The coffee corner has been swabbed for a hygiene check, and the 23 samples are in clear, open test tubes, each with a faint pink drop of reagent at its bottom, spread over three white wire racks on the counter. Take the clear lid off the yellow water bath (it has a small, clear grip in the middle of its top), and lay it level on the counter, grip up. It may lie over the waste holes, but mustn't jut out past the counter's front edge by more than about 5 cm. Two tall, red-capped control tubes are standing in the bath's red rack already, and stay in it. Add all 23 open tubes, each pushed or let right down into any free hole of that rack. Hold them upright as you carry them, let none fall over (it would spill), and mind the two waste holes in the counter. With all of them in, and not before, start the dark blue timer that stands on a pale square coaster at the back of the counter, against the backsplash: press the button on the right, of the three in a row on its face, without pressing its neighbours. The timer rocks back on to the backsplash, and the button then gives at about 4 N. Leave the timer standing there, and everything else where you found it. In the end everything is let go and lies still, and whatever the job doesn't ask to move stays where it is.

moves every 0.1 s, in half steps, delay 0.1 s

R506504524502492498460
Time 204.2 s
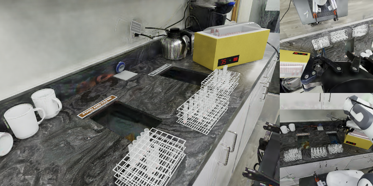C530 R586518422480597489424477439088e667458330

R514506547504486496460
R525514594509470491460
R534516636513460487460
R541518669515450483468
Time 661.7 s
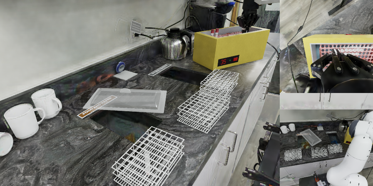C530 R635568517500600500407500463011e630471401

hold
hold
R500500500498500500515
R500500500498500500515
R500500500500500500515
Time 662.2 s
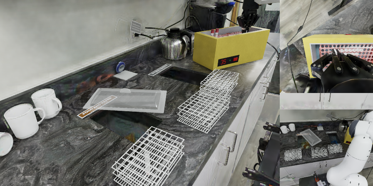C530 R635568517500600500407500463015e630470401

R500500500500500500507
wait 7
R500474500
R500448500
R487404481
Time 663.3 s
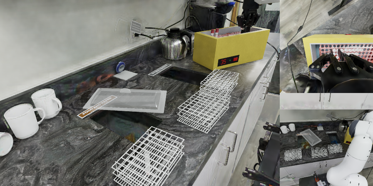C530 R635567517500600500407500463026e630470400

R475370464498498498500
R446386420498494498500
R419416384498492496500
R401456351498490496500
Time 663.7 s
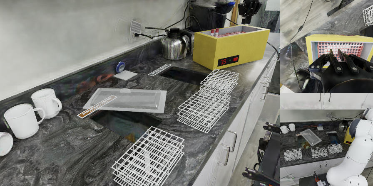C530 R630552512498600500409499459026e632465393

R393484331498490496500
R395498323500492496500
R401502325504492498500
R407506324504494498500
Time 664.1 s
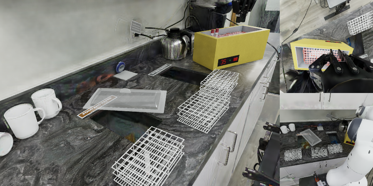C530 R613547490500600498412499452026e635456376

R413510324506496500500
R417516324506498500500
R419520326506500500500
R419522330506500500500
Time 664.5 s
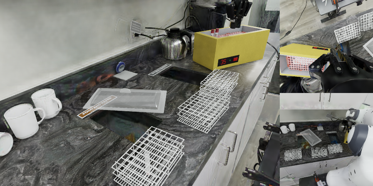C530 R597548465500600497415499448026e643452359

R417522334506500500500
R416522338506500500500
R414522342506500500500
R410520344506500502500
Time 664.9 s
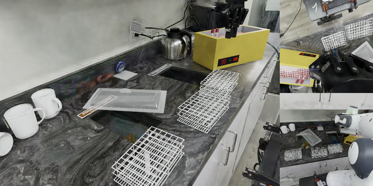C530 R583552439501600497417499445026e650452347

R406520345504500504500
R400520345504500504500
R398520347
R395520349502500504500
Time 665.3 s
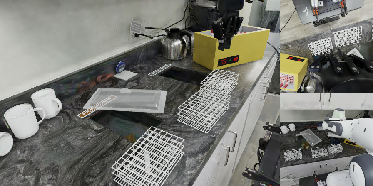C530 R568555414502600499419501441026e654453340

R391520352500496504500
R387520356500492504500
R383520358498490504500
R377524359498488502500
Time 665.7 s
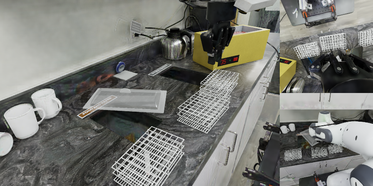C530 R553557391501600501423501436026e654453338

R369526359496488500500
R361524358496488500500
R353524359494486498500
R349526357494486498500
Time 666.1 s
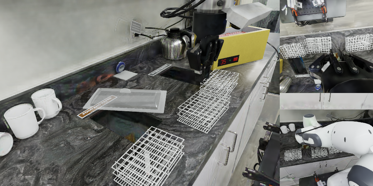C530 R538560369500600503430502428026e648453340

R345526359494486498500
R346528367494486498500
R346528371496488498500
R359538388496490498500
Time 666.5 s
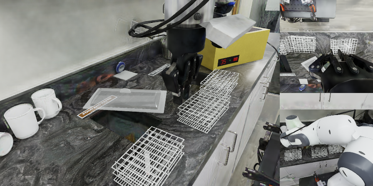C530 R520563347499600502438501421026e633453345

R372548403496492496500
R401564433496496496500
R423576458
R444574478
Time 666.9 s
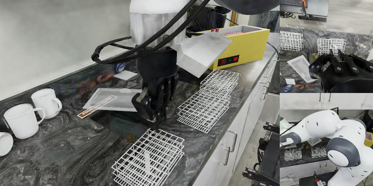C530 R507568333500600501444501417026e617456350

R459566489498506500500
R469550492498506500500
R474538496500506500500
R478530498500506502500
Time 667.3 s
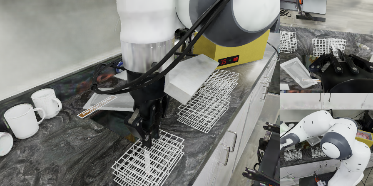C530 R503577332501600499445500417026e609459352

R478526498502506502500
R480522497502506502500
R482522499502506500500
R482518499500506500500
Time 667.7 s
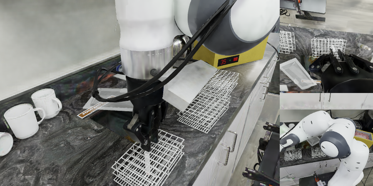C530 R503579331501600499445500416026e608459353

R482516501500506500500
R482514501500506502500
R482512501500506502500
R482512501502506502500
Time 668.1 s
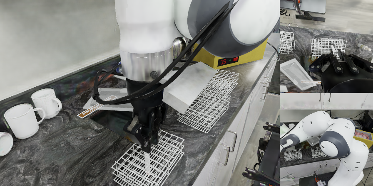C530 R503580331501600499445500417026e607460353

R484510501502506500500
R488508499
R490504499
R494500500
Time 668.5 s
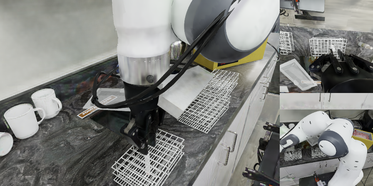C530 R501582331500600500443500418026e606461353

hold
R502496502
R504496502
R504498502
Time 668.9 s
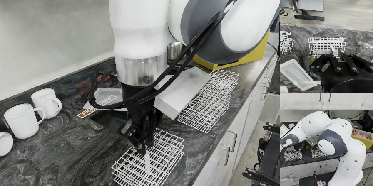C530 R500582331500600500442500418026e604461354

R504498502
R504506502
R502516502
R502526502
R502534500
R502538500
R500538498
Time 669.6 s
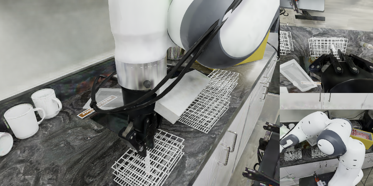C530 R500584332501600501443501418026e603462354

R498534498
R500528498
R500518498
R500510498
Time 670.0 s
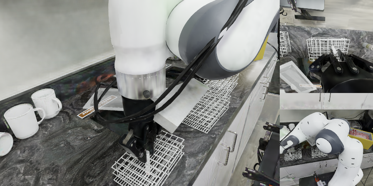C530 R500588332502600500443501418026e601463354

R500506500
R500504500
R500504500
R502506500
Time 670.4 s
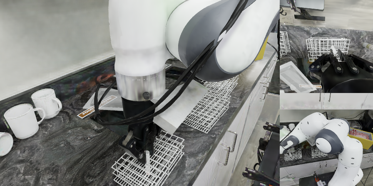C530 R500589332501600500443501418026e600463355

R504506500
R504504500
hold
hold
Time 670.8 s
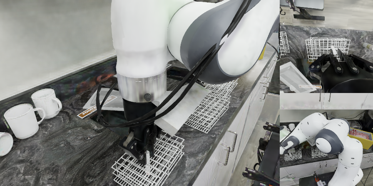C530 R500590331501600500443500418026e600463355

hold
hold
R500498502500502500473
R500498502500502500473
R500498500500500500477
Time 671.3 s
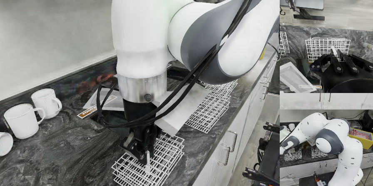C530 R500590331500600500442500418018e600463355

R500498500500500500486
R502498500500500500488
R502498500500500500488
R502498500500500500488
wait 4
R504480496
R505462492
R507442491
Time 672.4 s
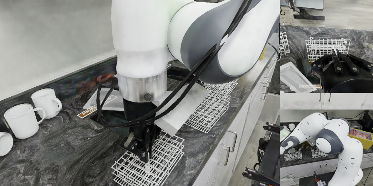C530 R500589331500600500442500418011e601463354

R509430491
R511424491
R511422491
R509422491
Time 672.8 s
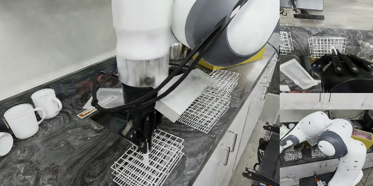C530 R500581331498600501441500419011e606460353

R508422493496496494490
R508402499496496494490
R510382503496494494490
R534388550496496496490
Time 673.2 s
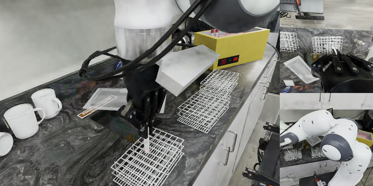C530 R501569331498600502440500420011e612458351

R557400592496498496490
R582432634496500496490
R600458657496502496490
R612478660
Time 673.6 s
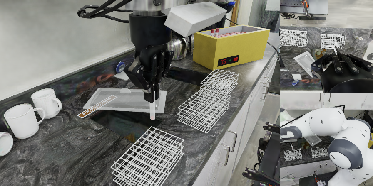C530 R506554344498600501439500421011e623454349

R618484656498502496490
R622484651
R621482647496500496490
R619480644496500498490
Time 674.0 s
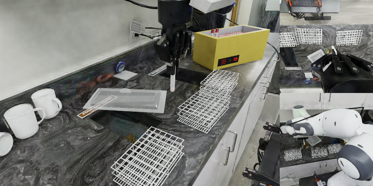C530 R521552370500600502436501423011e636452347

R617480642496502498490
R617482640
R617482640496500498490
R619482642496502498490
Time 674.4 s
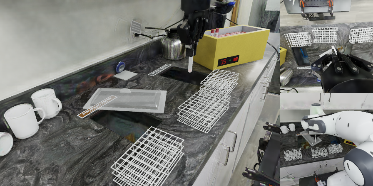C530 R538549394499600501433500426011e645452345

R619482644498504498490
R619482644498508496490
R619482644500510496490
R621480641500512496490
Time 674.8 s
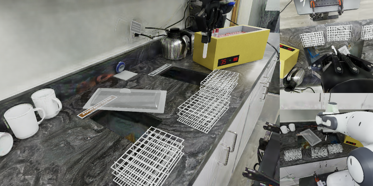C530 R555546417499600500428499430011e649452345

R619478642498512496490
R619476644498512496490
R617474646498512496490
R617476650498512494490
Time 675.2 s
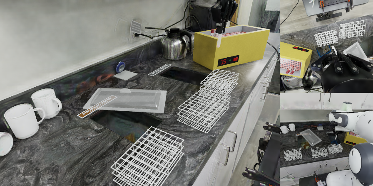C530 R574544437498600501422499438011e651452346

R616480652496514494490
R618482654495514492490
R618484658495514492490
R618486660495512492490
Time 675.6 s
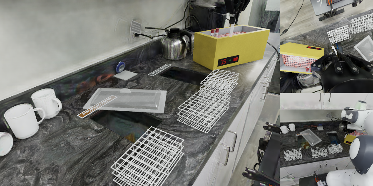C530 R592540458497600502416498446011e649452351

R618486662493512492490
R614490664493510492490
R609494668494508494490
R603498673492508497490
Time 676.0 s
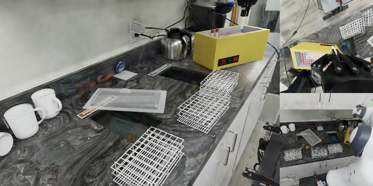C530 R612538479499600503411500455011e644453362

R601502675492508497490
R597504673492506497490
R593506672494504496490
R573532649494502496490
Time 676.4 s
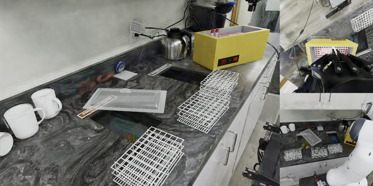C530 R629536500499600503408500462011e637457378

R558556626494500496490
R531576588492496499490
R512584557492494499490
R501574536494494500490
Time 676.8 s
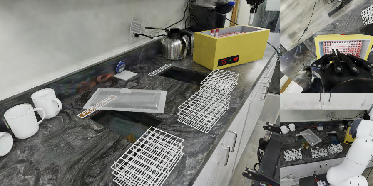C530 R638543515501600501406501465011e633465394

R496560528498494502490
R496546524500494502490
R497538520500494502490
R497534516500494504490
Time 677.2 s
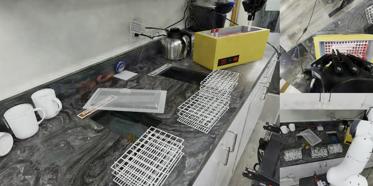C530 R639550517502600500406502466011e632468398

R497534512500494504490
R497532512500492504490
R497530510498492504490
R497526510498494504490
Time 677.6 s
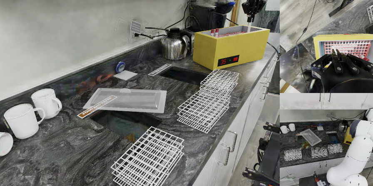C530 R639553518502600500406502465011e632468399

R497522510500494504490
R497520510500494504490
R497518510500494504490
R495518510500494504490
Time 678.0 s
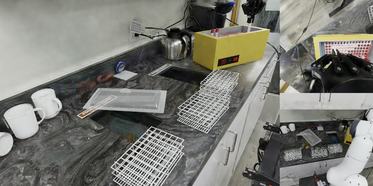C530 R639553518502600500406502465011e632469399

R497516510500494504490
R497512508
R498506506
R498500504
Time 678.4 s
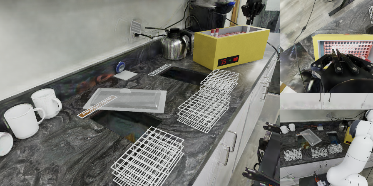C530 R639556519500600500407500463011e632469400

R498496504
R498494502
R498494502
R500496502
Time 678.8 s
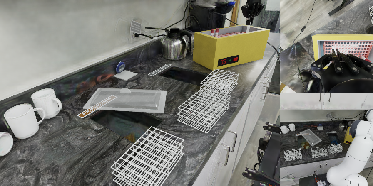C530 R638556519500600500407500462011e632469400

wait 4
R500502498
R500504498
R500508498
R500510498
R500512498
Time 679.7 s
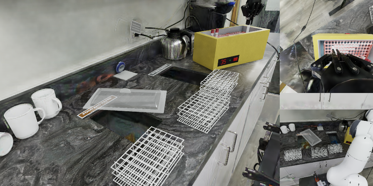C530 R638556519500600500407500462011e632470400

R500514500
R500516500
R500516500
R500520500
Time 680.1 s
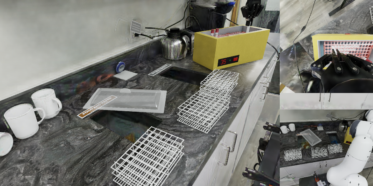C530 R638557519500600499407500462011e632470401

R500522500
R500518500
R500520498
R500520498
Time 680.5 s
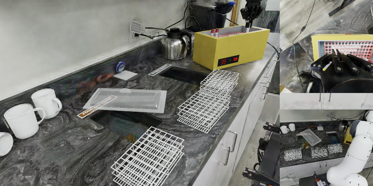C530 R638559519500600499407500463011e631471402

R500522498
R500526496
R500528496
R500524496
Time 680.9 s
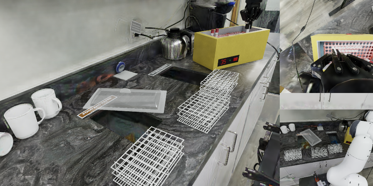C530 R639562519500600499407500463011e631471402

R500524496
R502524494
R502522494
R500524494
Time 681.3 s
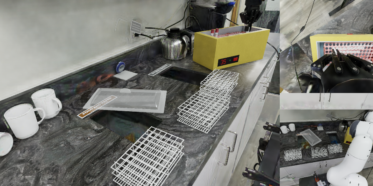C530 R639564519500600499407500463011e631472403

R500524494
R500522494
R500518494
R500512494
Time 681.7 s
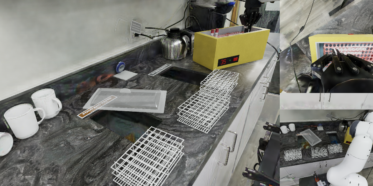C530 R639567519500600499407500463011e631472403

R500508494
R500506494
R500504494
R500500494
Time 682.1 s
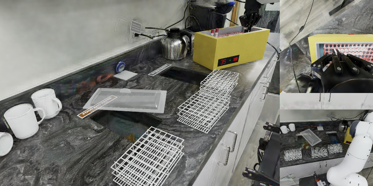C530 R639568519500600499407500463011e631472403

R500498494
R500498494
R500498494
R500498494
